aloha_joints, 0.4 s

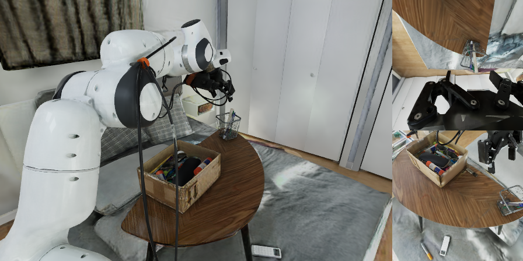R joints 18 25 -8 -73 -10 126 27, 797 120 239, 44 -10 -89, 20 98 -1, 86. Camera -49 -351 583, 72 53 -45, 57 -82 -5
[0.306, 0.433, -0.137, -1.283, -0.183, 2.198, 0.473, 0.97]

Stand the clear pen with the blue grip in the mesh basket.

[0.299, 0.347, -0.122, -1.398, -0.157, 2.187, 0.445, 1.00]
